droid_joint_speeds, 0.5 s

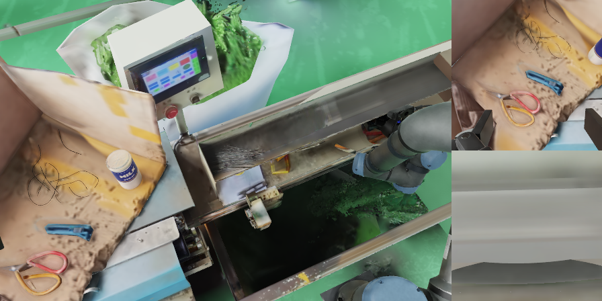R joints -128 -151 -107 50 123 -18, 558 -748 31, 92 -3 -39, -3 -100 2, 44. L joints -46 -54 -110 -85 70 40, 377 382 473, 48 -3 -88, -2 -100 2, 88. Camera 87 31 1062, 44 -19 -88, -39 -92 0

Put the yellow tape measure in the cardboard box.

[0.09, 0.00, -0.15, 0.25, -0.07, 0.08, 0.96, 0.00, 0.00, 0.00, 0.00, 0.00, 0.00, 0.00]
